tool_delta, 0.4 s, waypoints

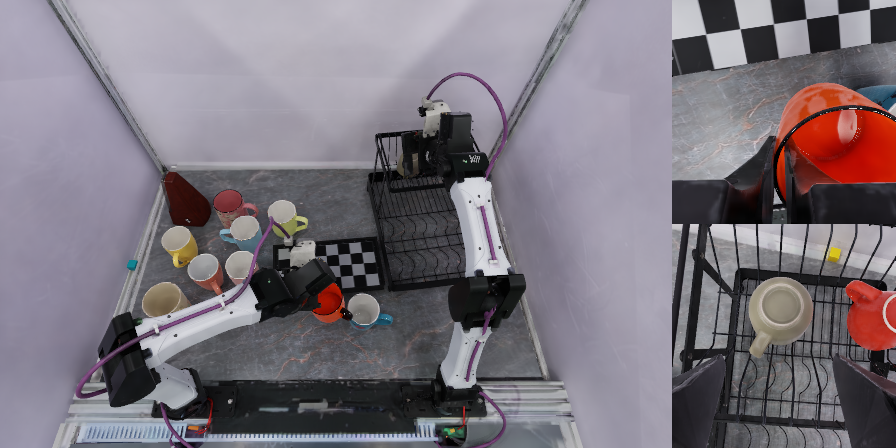R 217 685 625, -17 58 80, 98 -2 22, 82. L -67 835 314, 12 83 55, 99 -11 -5, 6. Camera 981, 0 85 53, 100 0 0

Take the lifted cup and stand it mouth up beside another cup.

R500499499500500500499 L468475526512494505494
